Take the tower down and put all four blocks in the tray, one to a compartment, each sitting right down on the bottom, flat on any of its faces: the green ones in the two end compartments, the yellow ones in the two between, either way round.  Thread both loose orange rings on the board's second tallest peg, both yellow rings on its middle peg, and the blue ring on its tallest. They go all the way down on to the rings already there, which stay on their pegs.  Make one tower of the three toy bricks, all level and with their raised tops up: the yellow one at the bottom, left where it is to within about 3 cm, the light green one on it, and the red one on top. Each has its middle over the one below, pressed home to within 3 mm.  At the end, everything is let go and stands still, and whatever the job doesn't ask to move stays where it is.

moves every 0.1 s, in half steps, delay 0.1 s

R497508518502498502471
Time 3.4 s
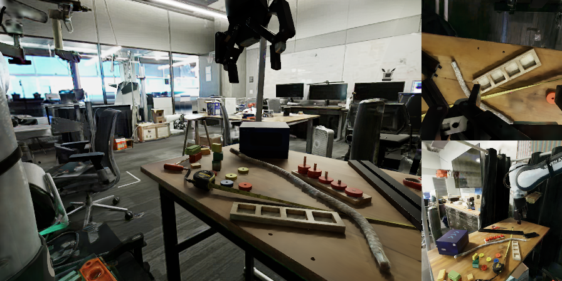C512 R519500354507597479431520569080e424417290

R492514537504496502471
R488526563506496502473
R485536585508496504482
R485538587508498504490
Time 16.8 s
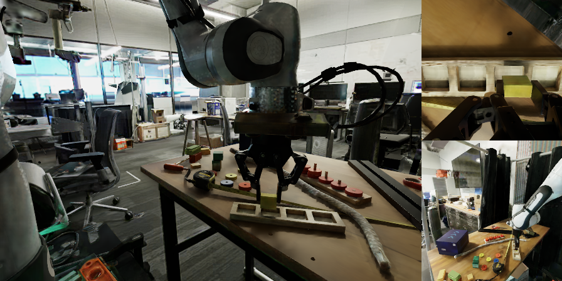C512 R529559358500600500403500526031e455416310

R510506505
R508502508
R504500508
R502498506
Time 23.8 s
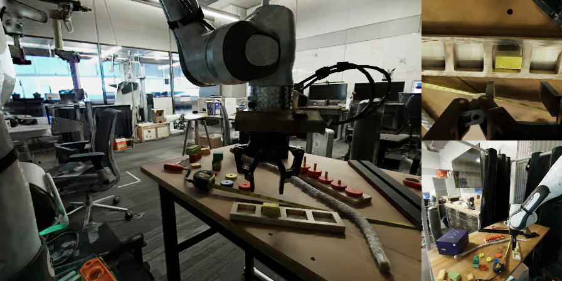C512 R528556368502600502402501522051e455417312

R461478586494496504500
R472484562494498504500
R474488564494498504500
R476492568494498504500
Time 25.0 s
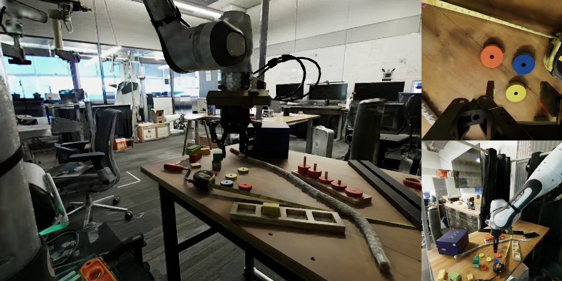C512 R516548402501600503401501517051e455418320

R475498582492496502500
R480500567492496504500
R480502571492498504500
R480502575494498502500
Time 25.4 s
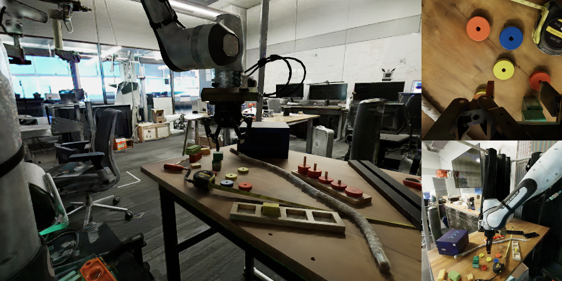C512 R512546413501600503401500515051e457420324

R479502581494496502500
R482504563492496502500
R484508559492496502500
R489510551492498502500
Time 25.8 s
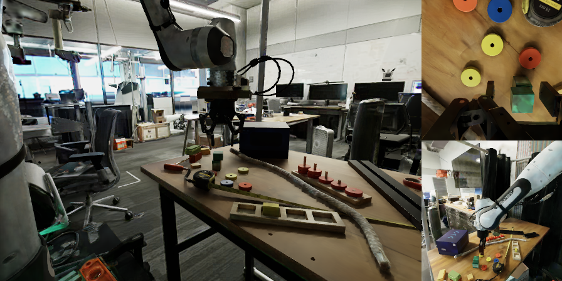C512 R508545423500600503401500512051e459422329

R491510547492498502500
R491510543492498502500
R492510535492498502500
R496514526494498500500
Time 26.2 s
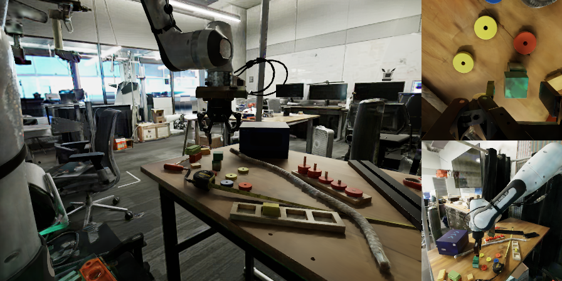C512 R507545430500600503401500511051e461424332

R497518518494498500500
R497522514494498500500
R497524514494498500500
R497522514494498500500
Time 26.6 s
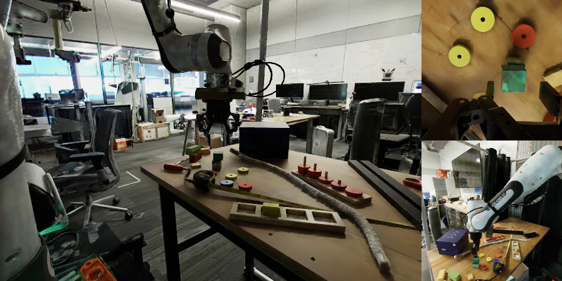C512 R506547432500600502400500510051e462425334

R499522512
R501520510
R500518508
R502514506
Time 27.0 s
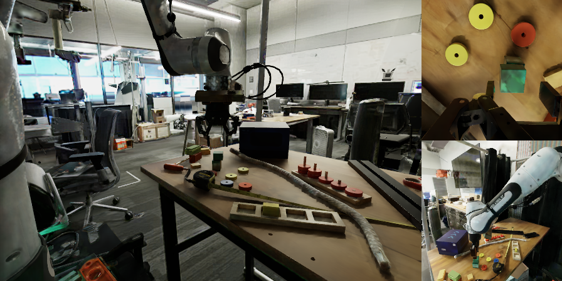C512 R506548433500600501400500509051e463426336

R502510506
R502508506
R500508504
R500510504
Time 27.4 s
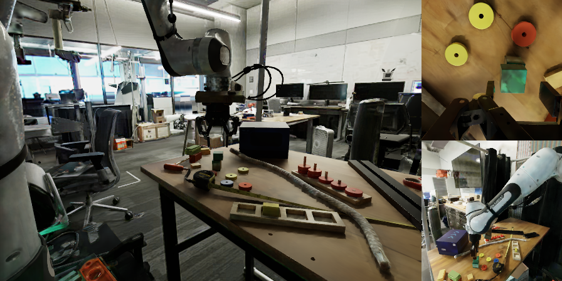C512 R506549433500600501400500509051e463426336

R500510504
R500506502
hold
hold
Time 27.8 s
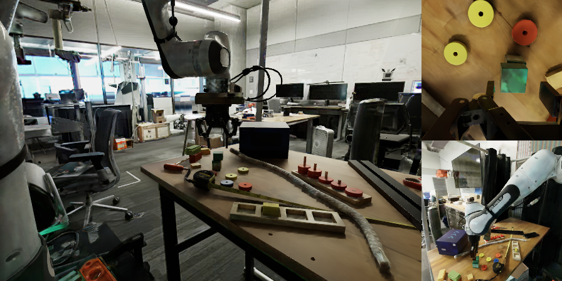C512 R506550434500600500400500509051e464427337

R502496496
R502496496
R500498496
hold
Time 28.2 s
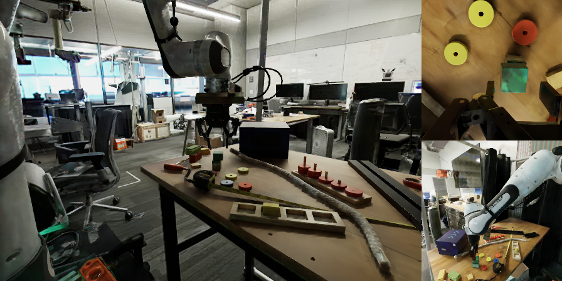C512 R506550434500600500400500509051e464427337

hold
hold
hold
hold
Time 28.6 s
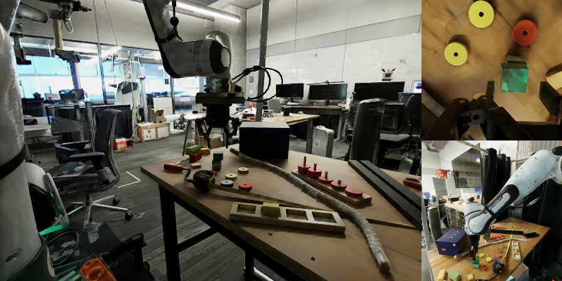C512 R506550434500600500400500509051e464427337

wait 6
R500508498
R500514498
R500518498
R502520502
R504524506
R505526510
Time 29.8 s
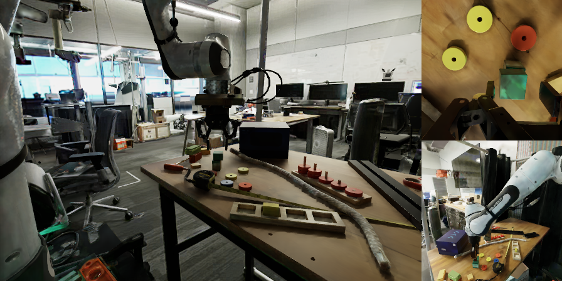C512 R505552432499600498400499509051e464427338

R505526512
R507522514
R507516514
R507512514
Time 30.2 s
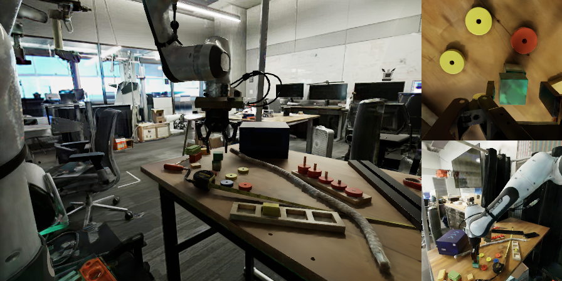C512 R505554432499600498400499509051e465428338

R507510514
R507510514
R507510510
R504508506
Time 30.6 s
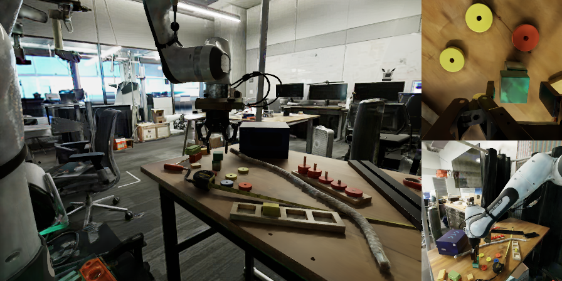C512 R505554433500600499400500509051e465428339

R504504504
hold
hold
hold
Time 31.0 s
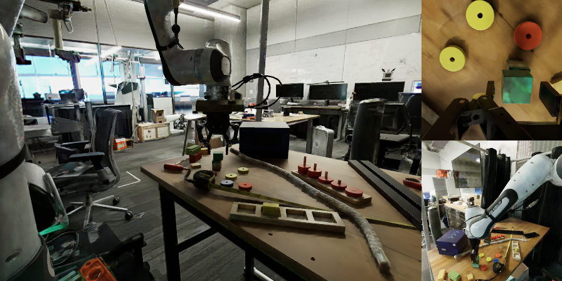C512 R506555433500600500400500509051e466429339

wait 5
R500498500500498500460
R498498500500498500460
R498498500500498500460
R498498500500498500461
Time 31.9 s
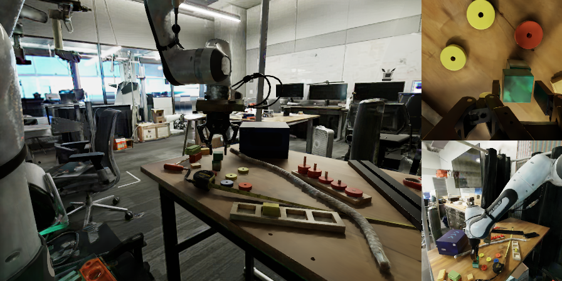C512 R506555434500600500400500509032e466429339

R498498498500498500469
R500500498500500500469
R500500498500500500469
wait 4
R502482492500494500490
R501464484500488500490
R507462455500474500490
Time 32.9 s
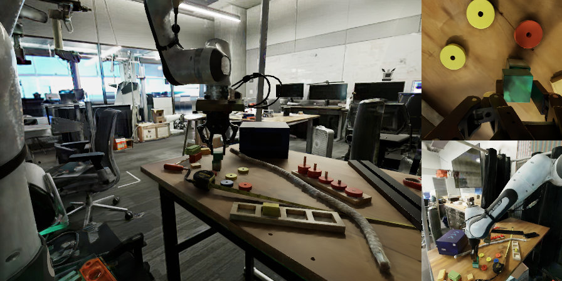C512 R506554434500600501400500508032e465428338

R509464423498462502490
R505476422496468502490
R504486408496464504490
R500492402498458506490
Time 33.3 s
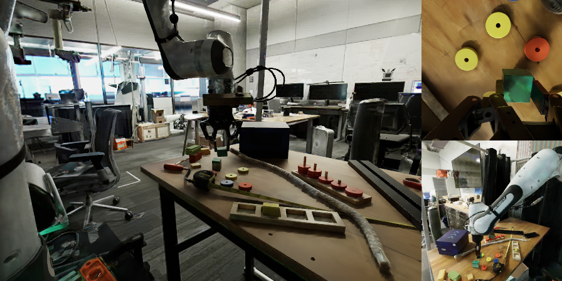C512 R509550426502600500400502491032e463425333

R493496420498466506490
R495496416500462506490
R497498412502458504490
R494498430504466504490
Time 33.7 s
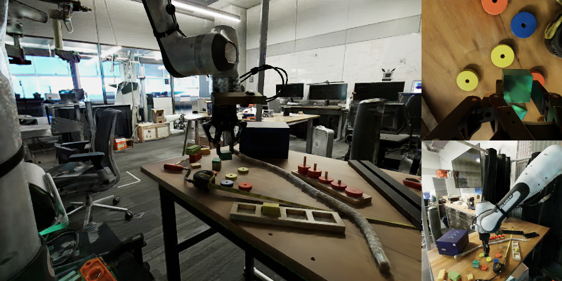C512 R511550415501600498404500471032e461422328

R499500422504464504490
R501500416504458502490
R500500432504466502490
R501500424504462502490
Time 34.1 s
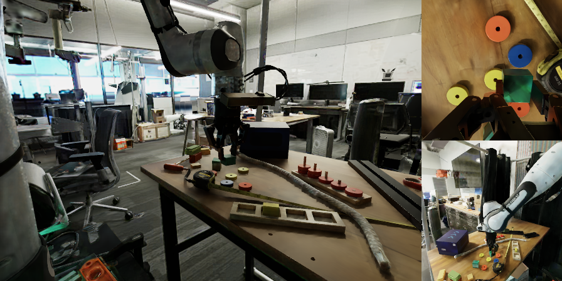C512 R512551404500600498411499454032e458420323

R503500418504458502490
R502500432504466502490
R505500422504464502490
R505502416504460502490
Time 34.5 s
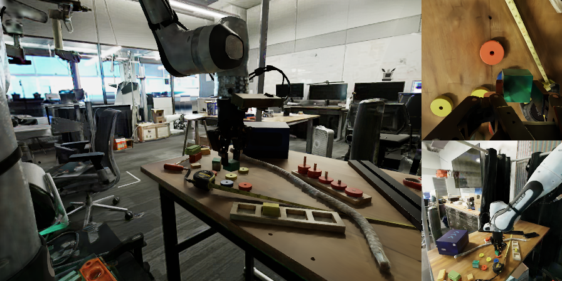C512 R514551394500600497421498438032e455418319

R504500432506466502490
R505502424506464502490
R507502417506458502490
R504502432504466500490
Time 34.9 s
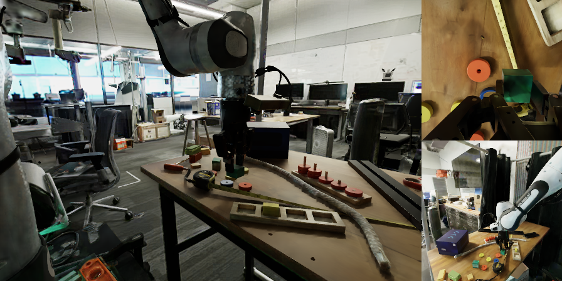C512 R515552383499600498435498424032e452417315

R506504426504464500490
R505506422504462500490
R504504434504466500490
R506508434504468500490
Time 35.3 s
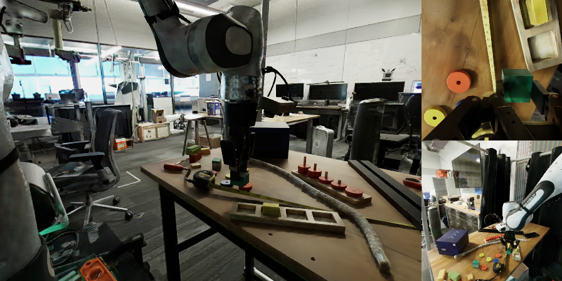C512 R517553373499600498450498413032e449416311

R506508440504470500490
R505510444504470500490
R505510450504474500490
R504506464504482500490
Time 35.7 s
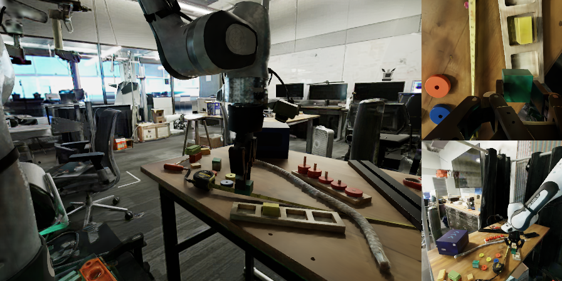C512 R518555365499600498463498407032e448415309

R503510476504486498490
R501514484504486498490
R501518486502486500490
R501522484502486500490
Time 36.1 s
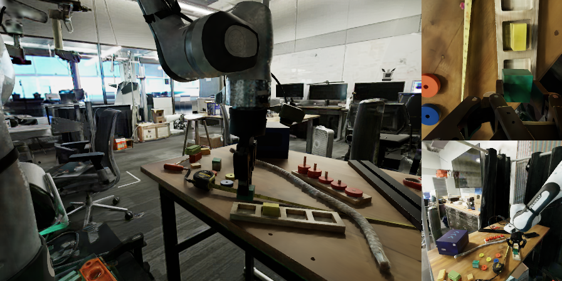C512 R518556363500600499470499405032e448415308

R503524486502488500490
R505520488502490500490
R505522490502494500490
R506522492
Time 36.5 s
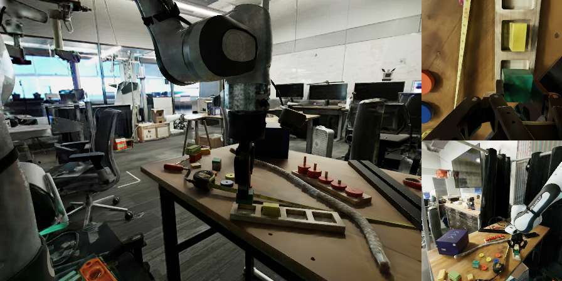C512 R517557362500600499475499403032e448415308

R506520494
R506518494
R506514494
R506512494
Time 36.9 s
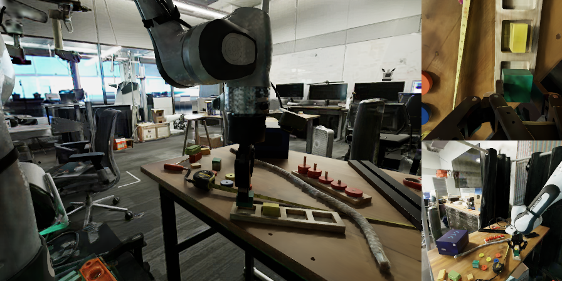C512 R517559362500600499475499403032e449415309

R506512494
R506510494
R504508498
R500504500
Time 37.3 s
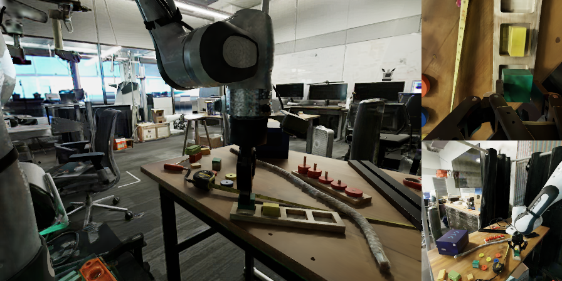C512 R518560361500600500475500403032e450416309

R498500504
R498498506
R498498504
R500498504
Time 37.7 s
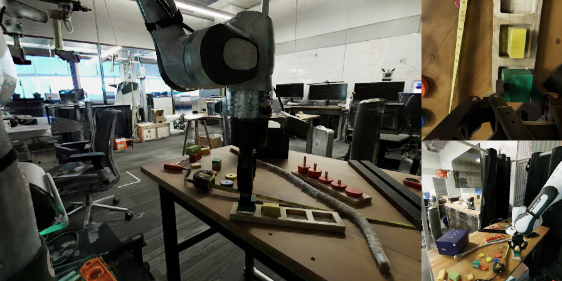C512 R518560361500600500476500403032e450416310

R500498502
hold
hold
R500504500
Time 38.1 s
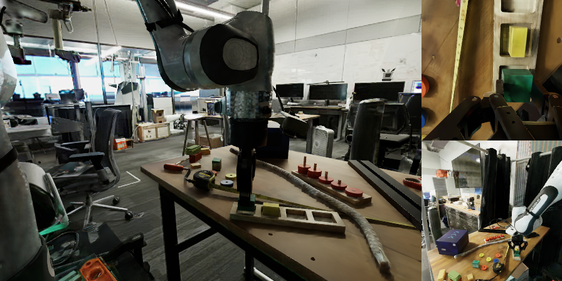C512 R518560361500600500475500403032e450416310

R500510502
R500516502
R500516500
R498520498
R498522498
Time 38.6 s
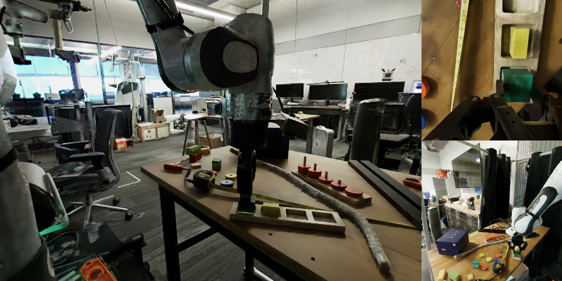C512 R518562361500600500475500403032e452416310

R498524498
R496518498
R496514496
R498508496
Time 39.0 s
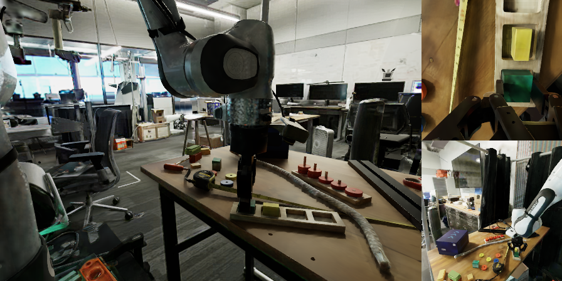C512 R518564361500600500475500403032e453416312

R498504498
R498504498
R498504498
R498504498
R498504498
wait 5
R498502498498500500514
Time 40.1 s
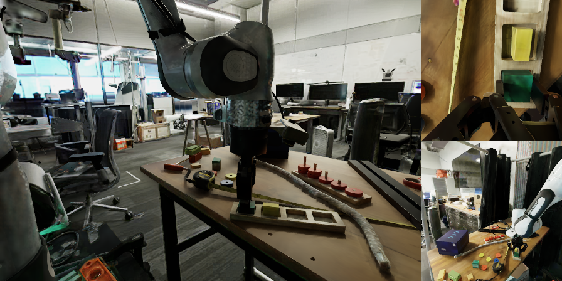C512 R518564361500600500475500403032e454416312

R498502498498500500511
R498502498498500500511
R500500500500502500505
R504496502
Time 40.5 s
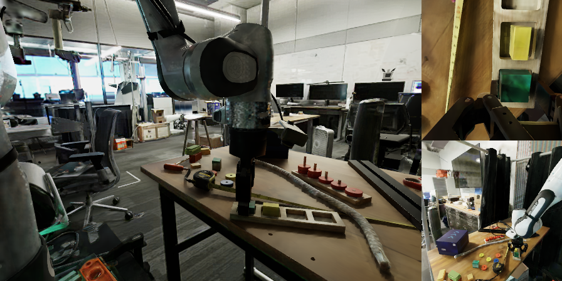C512 R518565361499600500476499403043e454417312

R504496502
R502496502
R502496502
hold
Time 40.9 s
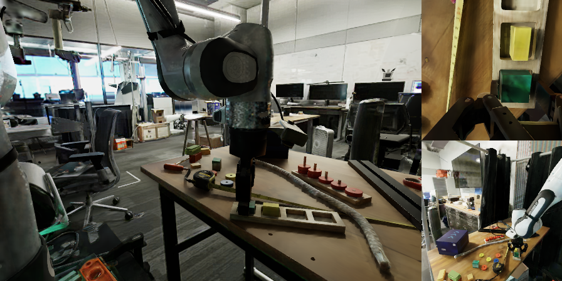C512 R518565361500600500475500403043e454416312

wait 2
R500480504
R500462508
R494454534500498500517
R486450561498496502517
R476456574498496502514
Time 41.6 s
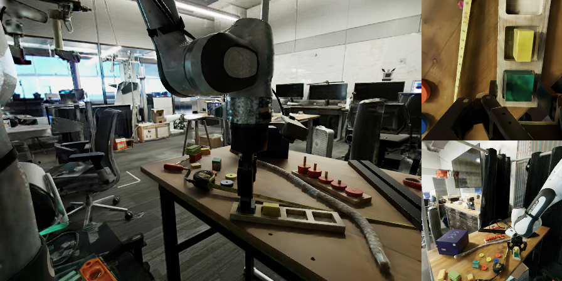C512 R519561364501600501476501403053e452416312

R473466586498496504506
R471474590496496504500
R474480594496496504500
R480488569496496506500
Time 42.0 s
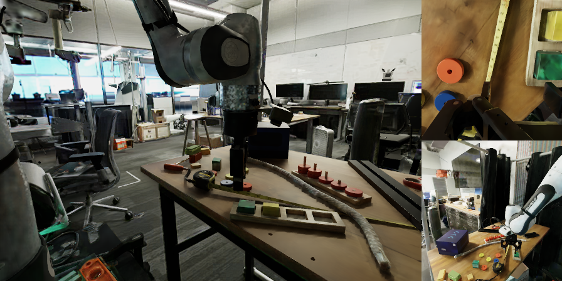C512 R516556377502600501478502403060e451416313

R482494571496496506500
R482498575496496506500
R481498587494496506500
R478496600494496506500
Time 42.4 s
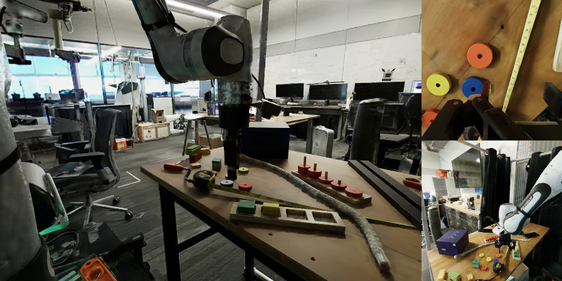C512 R514555388502600502479502402060e453417316

R478496603494496504500
R480496603494496504500
R486500573494496504500
R486500573494496504500
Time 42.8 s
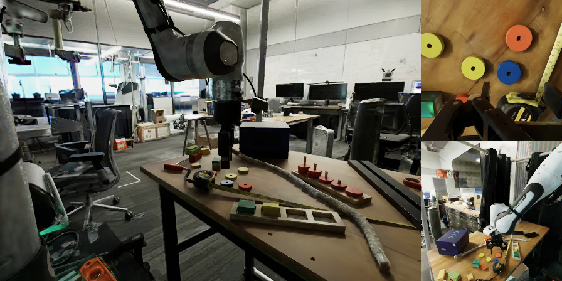C512 R510553402502600502481503402060e456419321

R486500575494496504500
R485498589494496504500
R486498569494496504500
R484500575494496504500
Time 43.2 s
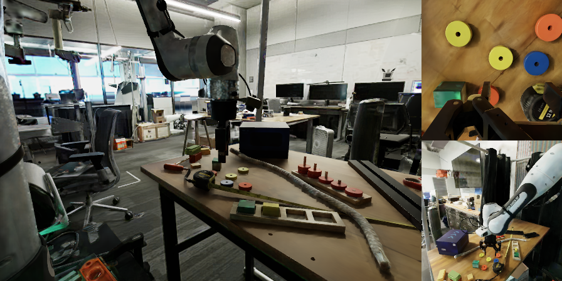C512 R509552413501600503482503402060e459421326

R485502577494496502500
R485500583494496502500
R488502565492496502500
R490504559492496502500
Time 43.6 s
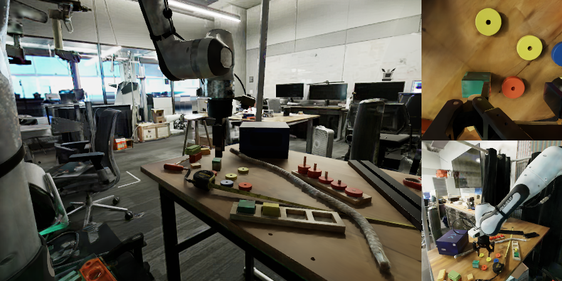C512 R507552423501600502484503401060e462424331

R491506551494496502500
R491506549494496502500
R491506543494496502500
R492506535494498502500
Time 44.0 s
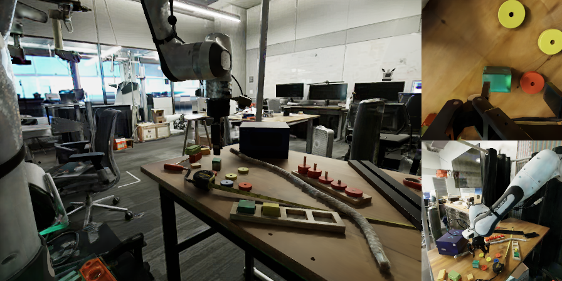C512 R506553430501600502485502401060e464426335

R494510526494498502500
R493512520494498502500
R493514516494496502500
R493516516494496502500
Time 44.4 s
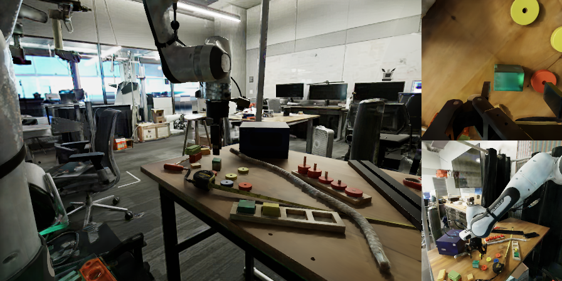C512 R506554433500600502485502401060e466428338

R493512514494496500500
R495512510494498500500
R494510508494498500500
R496508506
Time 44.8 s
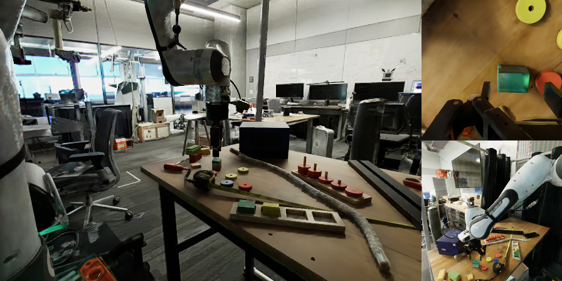C512 R505556434500600502486502401060e467429339

R496504506
R496502504
R496500504
R496500504
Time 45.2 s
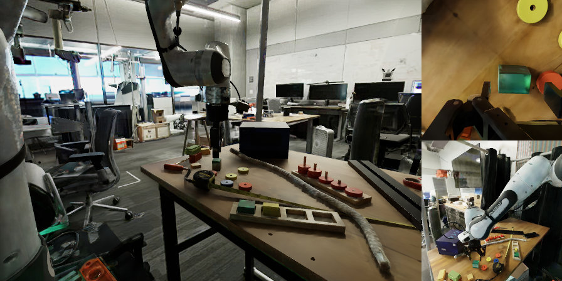C512 R505557434500600501486501401060e467430340

R496500502
hold
hold
hold
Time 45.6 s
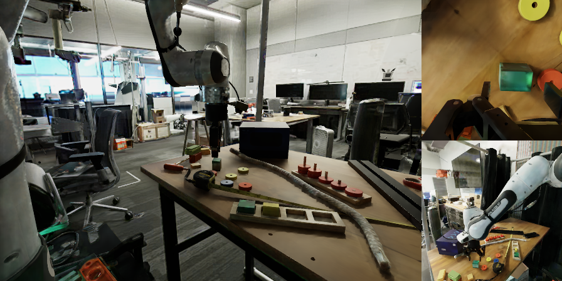C512 R504557435500600500487500401060e467430340

hold
hold
hold
hold
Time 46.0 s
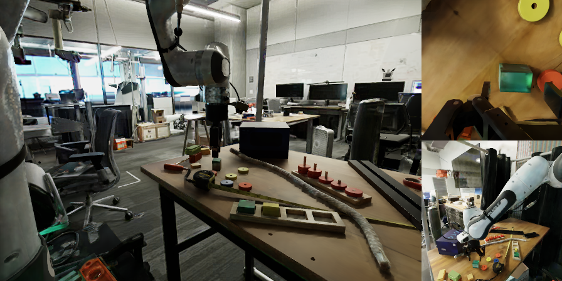C512 R505557435500600499487499401060e467430341

hold
R500510498
R500518496500502500500
R500520496
R500524498
R500524500
R500524504504502500500
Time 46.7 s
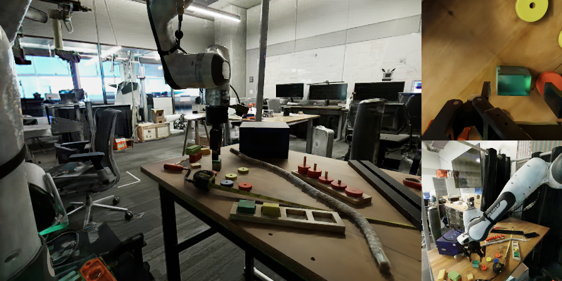C512 R505559433499600497486497401060e468431341

R500524506
R500518506506502498500
R502518506506502498500
R500518506
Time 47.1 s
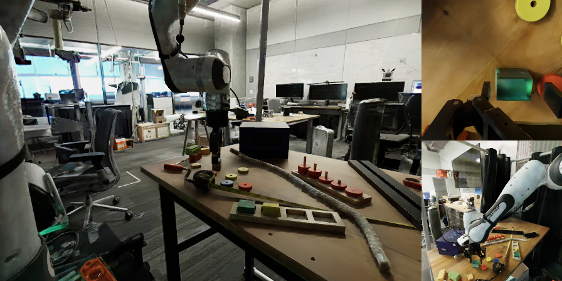C512 R505562433499600497485497401060e469432342

R500514506
R500510506
R500506504
R500504504
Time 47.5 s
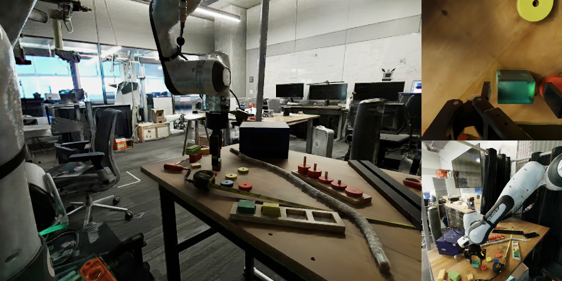C512 R505563433499600497485497401060e469433343

R502504504
R500504502
hold
hold
